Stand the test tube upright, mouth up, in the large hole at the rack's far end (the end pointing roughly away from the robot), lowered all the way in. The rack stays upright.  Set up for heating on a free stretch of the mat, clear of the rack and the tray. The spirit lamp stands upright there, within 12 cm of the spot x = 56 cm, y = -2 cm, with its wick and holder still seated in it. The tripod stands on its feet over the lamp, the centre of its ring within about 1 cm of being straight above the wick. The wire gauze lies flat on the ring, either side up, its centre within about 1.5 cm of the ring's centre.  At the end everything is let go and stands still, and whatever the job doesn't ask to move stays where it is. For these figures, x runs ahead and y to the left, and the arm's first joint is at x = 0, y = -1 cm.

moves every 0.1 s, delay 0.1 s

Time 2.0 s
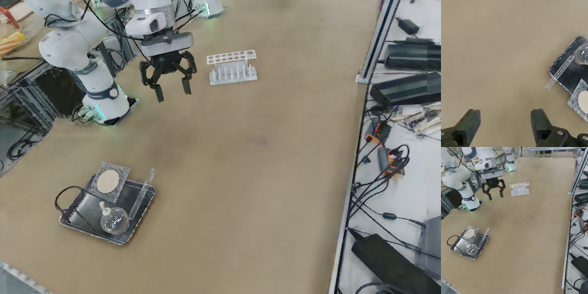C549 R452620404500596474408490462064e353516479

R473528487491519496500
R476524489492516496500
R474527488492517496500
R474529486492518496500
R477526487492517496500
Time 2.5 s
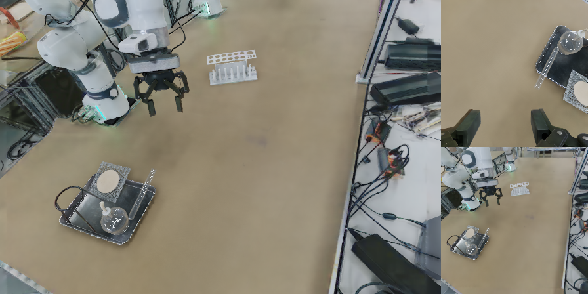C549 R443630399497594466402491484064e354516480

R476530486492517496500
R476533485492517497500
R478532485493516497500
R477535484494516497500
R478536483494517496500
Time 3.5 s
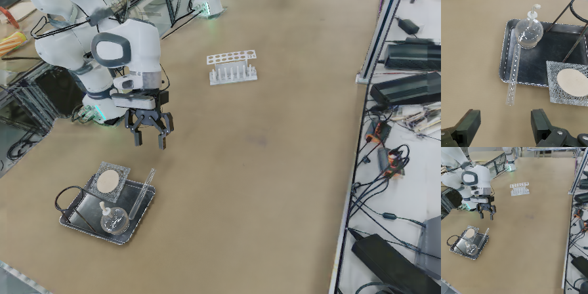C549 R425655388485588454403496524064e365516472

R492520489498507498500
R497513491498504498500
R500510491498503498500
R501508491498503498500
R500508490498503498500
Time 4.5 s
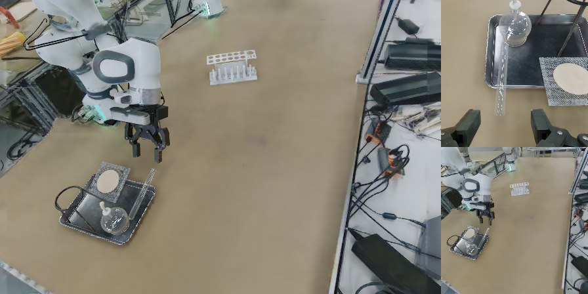C549 R421663385482587453406498533064e371518465

R502503493
R502501494
R502500494
R502500494
R501500495
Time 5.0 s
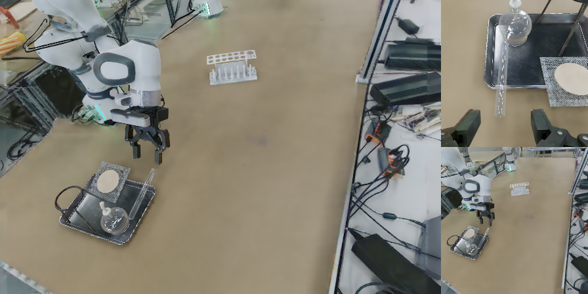C549 R421664384483587453406499533064e371518463

R501501497
hold
hold
hold
hold
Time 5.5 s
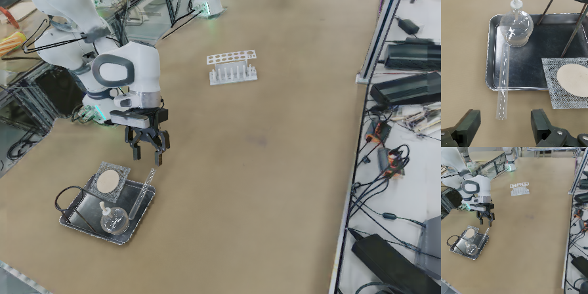C549 R422664383484587453406500533064e372518463

hold
R503506496499501500485
R507513491499502500485
R506513492500501500487
R504517491500501501494
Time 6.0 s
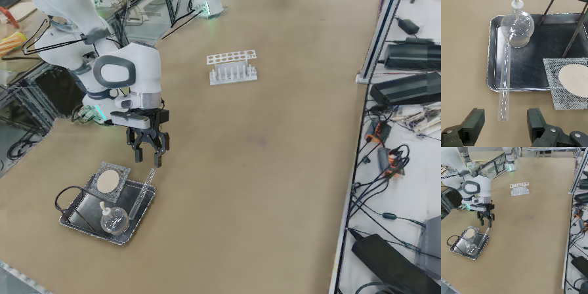C549 R423666382484586453406501534049e373519460

R501518490
R499517490
R498516491
R499513493
R500511494
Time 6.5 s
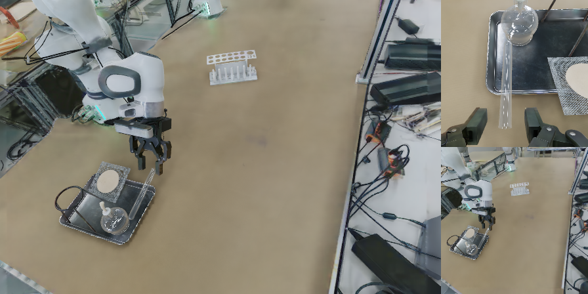C549 R422672379482586452406500534049e377521455

R500509494
R500509494
R500507495
R500506496
R500504498
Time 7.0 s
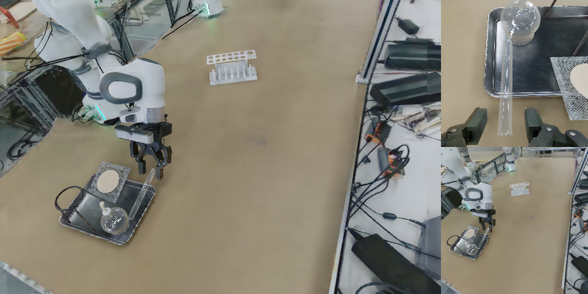C549 R422675377482586453406500534049e379523452

R500502498
hold
hold
R500500499500500499460
R500500500500500500460
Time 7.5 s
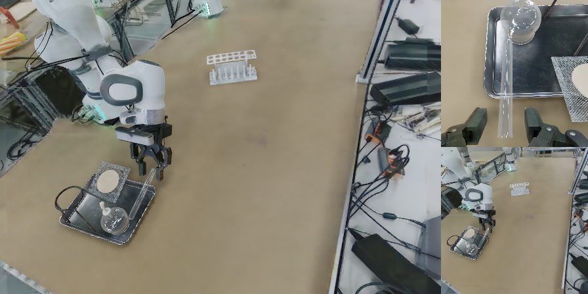C549 R422675377482586453406500534047e379523451

R500500500500500500460
R500500500500500500461
R500500500500500500468
R500500500500500500475
R500500500500500500482
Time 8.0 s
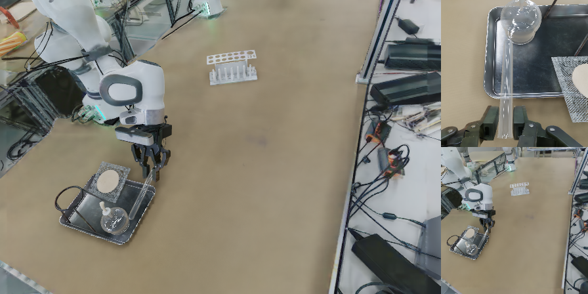C549 R422675377483586453406500534019e379523451

R500500500500500500482
R500500500500500500482
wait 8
R504492508
R509484515
R518470530
R524456544
R525446554501499501490
R521440560501499502490
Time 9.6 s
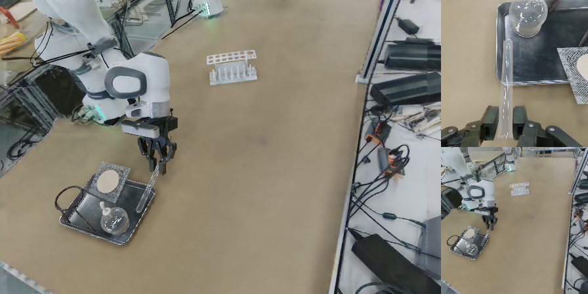C549 R432669385485588454406503535019e377521458

R518440563505499502490
R515443564508499501490
R515447564511499500490
R515450565513499499490
R513458560514499498490
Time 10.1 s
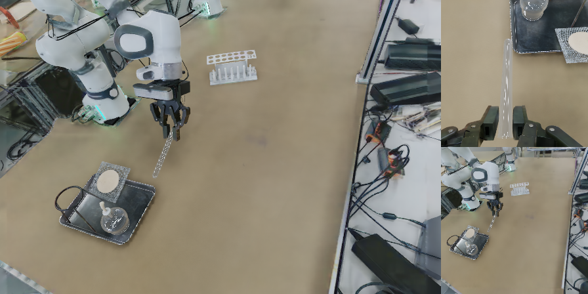C549 R444650405489592463407503536019e368516474

R512464555514498498490
R511468549514498499490
R506477536511498500490
R507479536511498500490
R509479539513498500490
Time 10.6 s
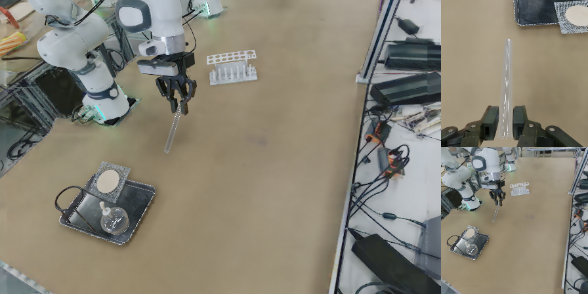C549 R451640419495597476407504535019e360516481

R512477545515498499490
R509480538512498500490
R510479540513498499490
R511479543514498499490
R514478548517498498490
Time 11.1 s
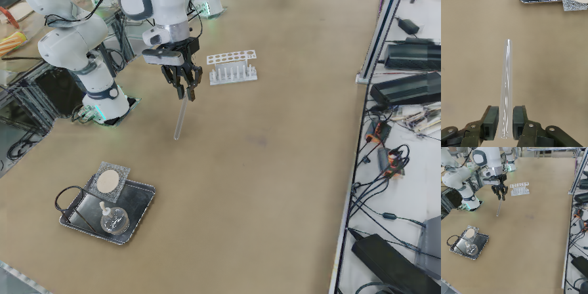C549 R458634430499599488407503536019e358516481

R509481540514498499490
R510481542514497498490
R511480545515497498490
R514478551518497497490
R510481543515497498490
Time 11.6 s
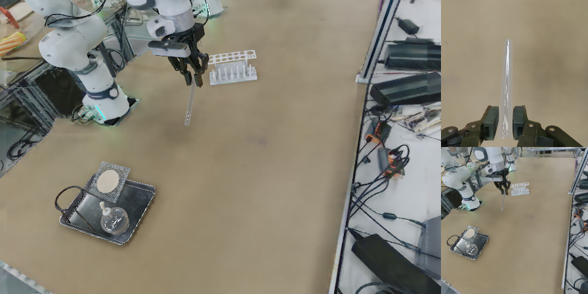C549 R465628442505600503407503537019e358516481

R511482544515497498490
R513482546516497498490
R516481552518497497490
R512484544515497498490
R514485545515496498490
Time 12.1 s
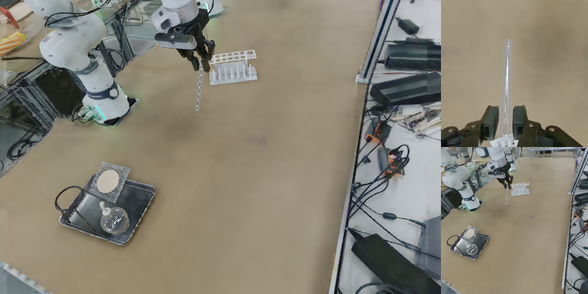C549 R472622454511598518407503537019e358516480

R516486547516496498490
R519485553518496497490
R514488544515496498490
R515488545515496498490
R517487548516496498490
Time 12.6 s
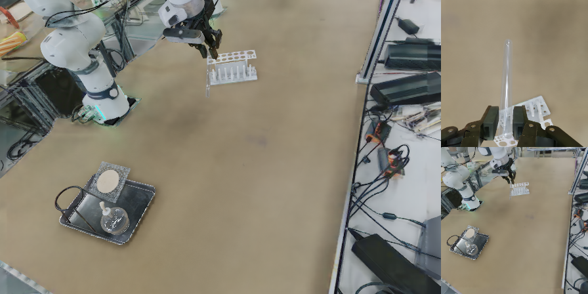C549 R479619465516594531407503538019e359516479

R520485554518496497490
R515488545515496498490
R516489546514496498490
R517488548515496497490
R521487554516496497490
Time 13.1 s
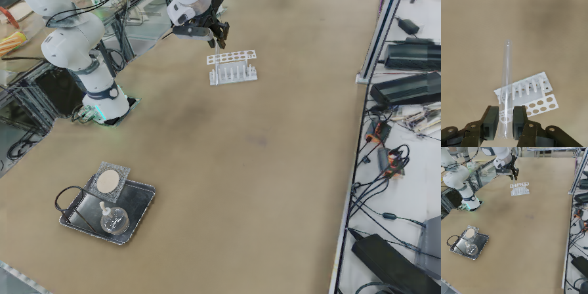C549 R486616478520588544408502538019e363516478

R516489545513496497490
R518490546513496497490
R520491548513496497490
R524490553514496496490
R519492545511496497490
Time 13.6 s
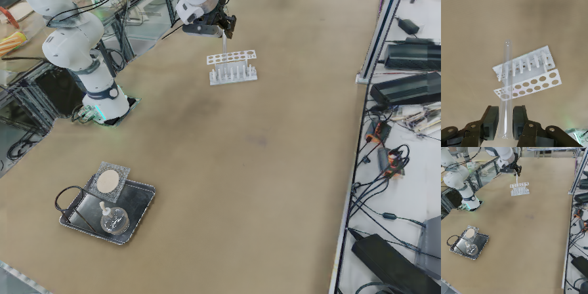C549 R493613491523580555407501537019e367516477

R521494546511497497490
R523494548511497496490
R526494553512497495490
R521495545509497496490
R522497546508498497490
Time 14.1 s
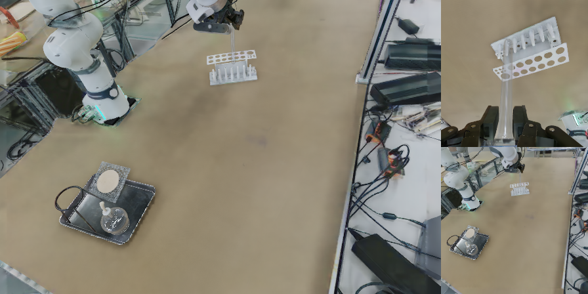C549 R501613504525573563407500536019e373517477

R524498547508498497490
R526498553508498497490
R521498545507498497490
R520500544505498498490
R519500540504498499490
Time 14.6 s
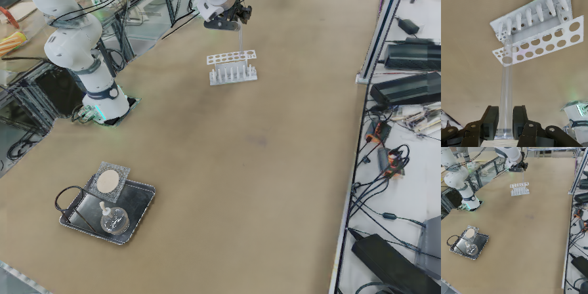C549 R508614516526570567407500536019e380519477

R518499539504498499490
R516499538504498499490
R514499535504499500490
R510497529504499500490
R508497526504500501490
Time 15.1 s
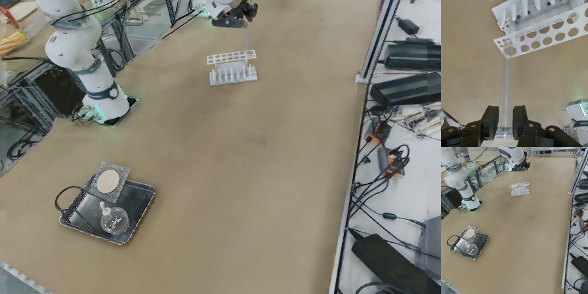C549 R514616523526569567406502535019e386520478

R507497524504500501490
R506497524504500501490
R505498525503500500490
R505498526503500500490
R505498526504500501490
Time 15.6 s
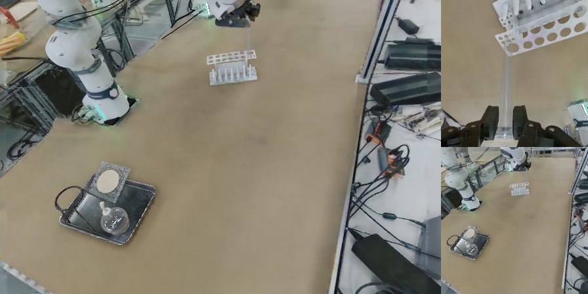C549 R516617526527569567406502535019e388521478

R503497523504500501490
R502496520504500501490
R501495518504500501490
R500493517504500501490
R499493517504500501490
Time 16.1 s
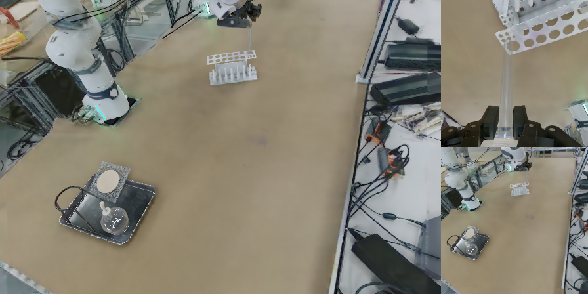C549 R517618528527569568406501535019e390522479

R499494515
R498496511
R498498505
hold
hold
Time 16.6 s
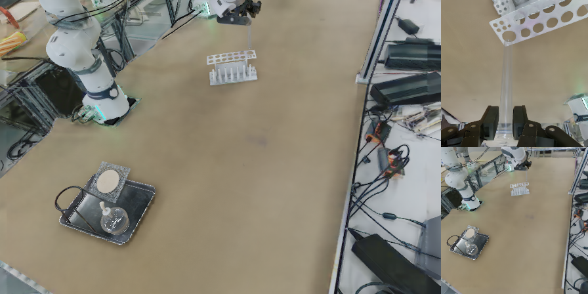C549 R517616532526567569406500535019e390522479

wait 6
R501504504
R503507509
R503514509
R503519509
R504520507
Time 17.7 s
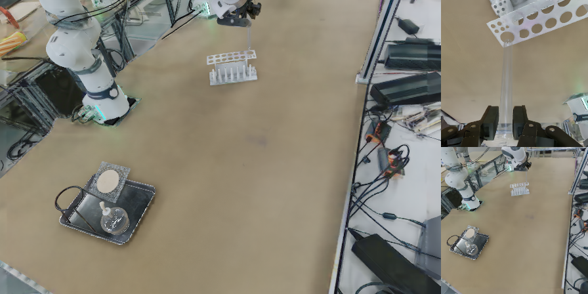C549 R516619533525567570406498535019e392523479

R505519505499499497490
R505528503498500497490
R506537502498500496490
R505532502497500497490
R503536502497500497490
